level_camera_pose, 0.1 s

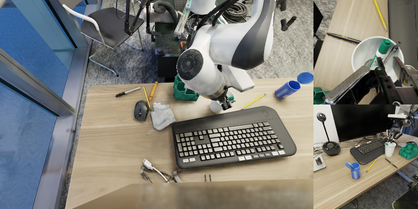R 284 526 289, 61 78 16, 26 0 -97, 23. Camera 651, 0 90 44, 100 -1 0
R571632322561578516526500403023

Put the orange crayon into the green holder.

R562621324557581517531498405023
